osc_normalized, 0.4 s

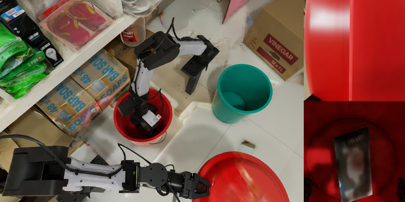R 38 -7 136, -28 8 -96, 4 100 7, 93. L -333 117 515, -86 -50 -11, 9 5 -99, 42. Camera -217 237 1163, 27 -31 -91, -75 -66 0

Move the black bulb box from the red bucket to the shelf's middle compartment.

[0.000, -0.002, -0.085, -0.005, 0.003, 0.004, -1.00, 0.000, 0.000, 0.000, 0.000, 0.000, 0.000, 0.22]
